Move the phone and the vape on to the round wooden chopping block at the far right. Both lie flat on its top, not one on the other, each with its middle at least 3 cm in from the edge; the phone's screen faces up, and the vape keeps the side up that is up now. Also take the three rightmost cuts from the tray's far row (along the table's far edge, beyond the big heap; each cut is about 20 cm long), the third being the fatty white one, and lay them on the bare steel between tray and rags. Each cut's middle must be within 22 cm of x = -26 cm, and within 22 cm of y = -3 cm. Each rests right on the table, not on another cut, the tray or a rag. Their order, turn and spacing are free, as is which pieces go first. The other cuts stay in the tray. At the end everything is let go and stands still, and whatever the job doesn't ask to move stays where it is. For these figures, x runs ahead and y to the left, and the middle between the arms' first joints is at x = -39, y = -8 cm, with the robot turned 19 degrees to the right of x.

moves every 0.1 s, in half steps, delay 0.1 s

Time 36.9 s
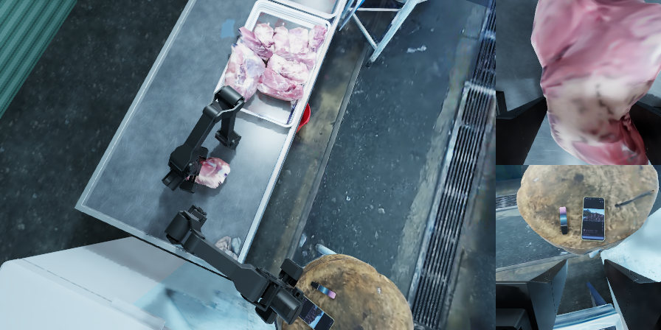C579 R537718187546583468444500417046 L450757295500600502528498596086

hold
L500476500
L500450500
L499418498
L500402500
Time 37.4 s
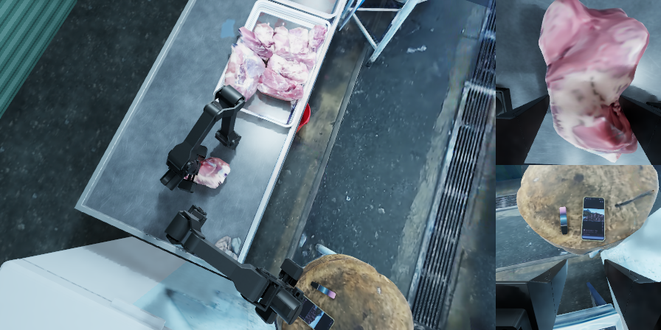C579 R537718187546583468444500417046 L450748294500600502528498596086

L517402484500486500500
L537412469500472500500
L574452449500448500500
L602486439500432500500
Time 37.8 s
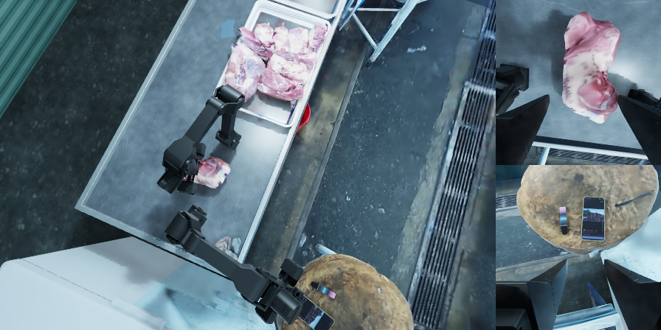C579 R537718187546583468444500417046 L457731289500600502510498599086

L622502445500424500500
L628502458500424500500
L633502480500424500500
L635502494500422500500
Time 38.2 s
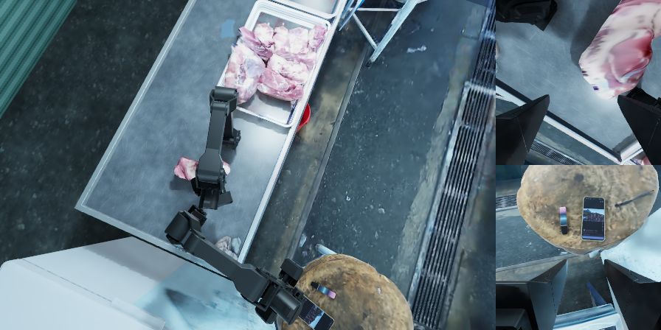C579 R537718187546583468444500417046 L483732280499600502458498591086

L636502513500422500500
L634502527500424500500
L630500549500424500500
L623500563500424500500
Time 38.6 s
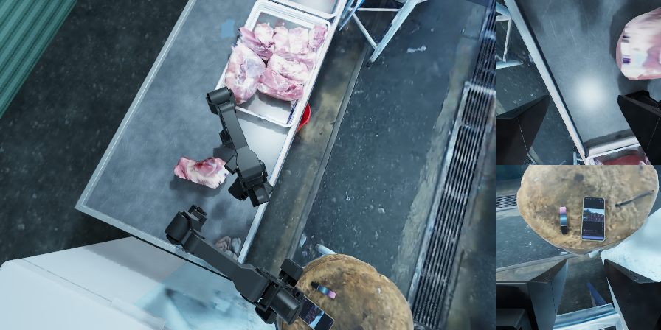C579 R537718187546583468444500417046 L510732285498600502417497556086

L614500582499422498500
L606502594499422498500
L594502608500426500500
L584502614498430501500
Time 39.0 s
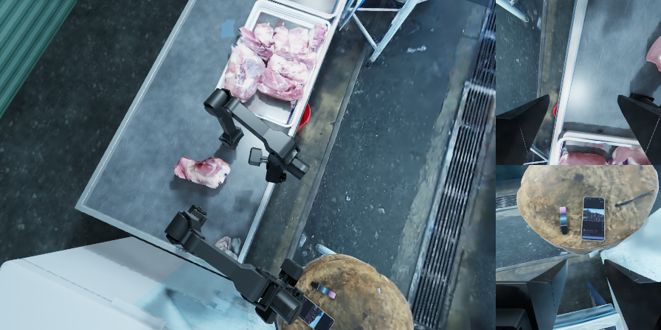C579 R537718187546583468444500417046 L532733303498600501400498505086

L579502618500436500500
L576502620500442500500
L565504625500446500500
L552504632500448500500
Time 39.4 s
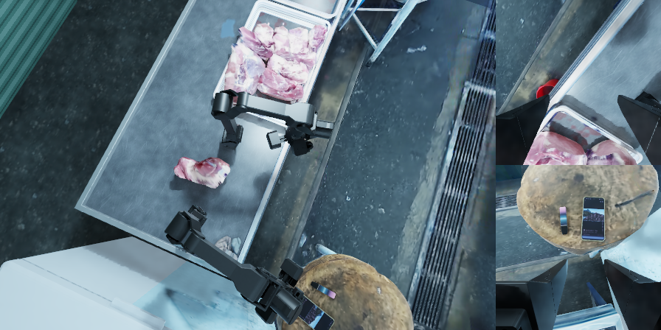C579 R537718187546583468444500417046 L547734328498600500407498464086

L535504637500450500500
L522502641499452498500
L503502643499454498500
L492502643500454500500
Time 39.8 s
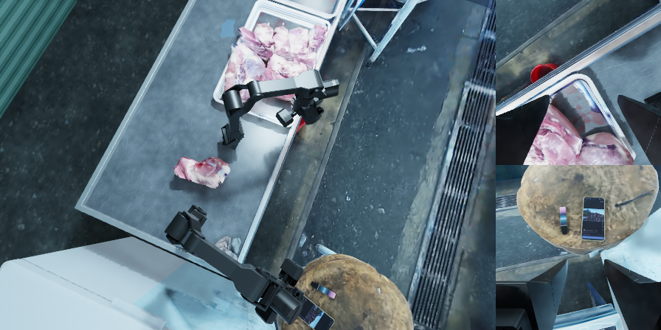C579 R537718187546583468444500417046 L551735356498600499424498435086

L476502641500454500500
L463502638500456500500
L452506621500462500500
L449510609500466500500
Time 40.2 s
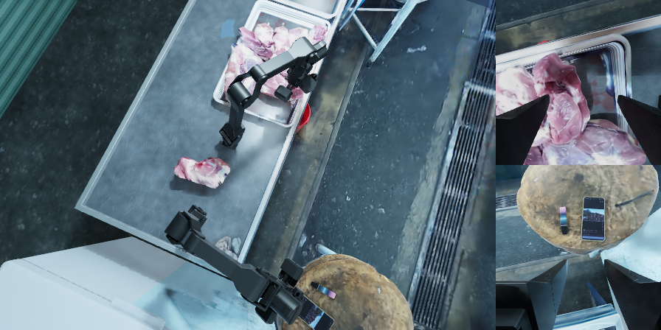C579 R537718187546583468444500417046 L544735384499600498447498415086

L466524567500478500500
L483534531500490500500
L496524506
L499508503
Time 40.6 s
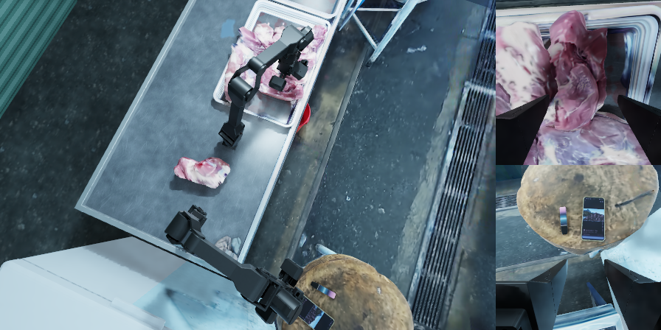C579 R537718187546583468444500417046 L540741393498600498456498410086

hold
hold
hold
hold
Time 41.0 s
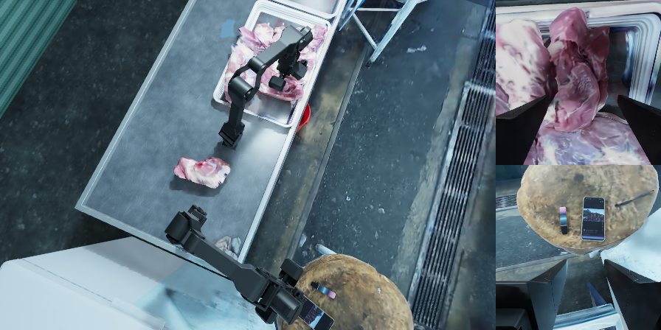C579 R537718187546583468444500417046 L539740393498600498456498410086

L501512497
L501524497500498500500
L501526497
L501522497
L499522498
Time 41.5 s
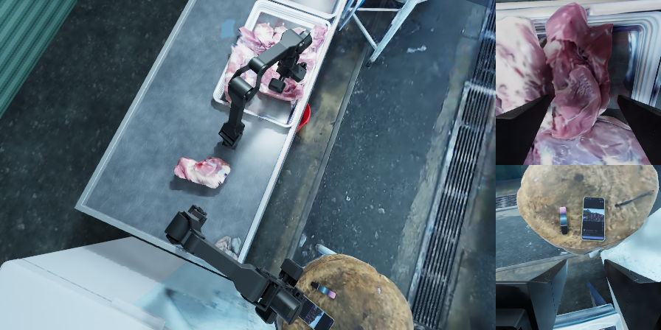C579 R537718187546583468444500417046 L540745392498600498456497410086

L500520500
L500516500
L502512499
L500514500
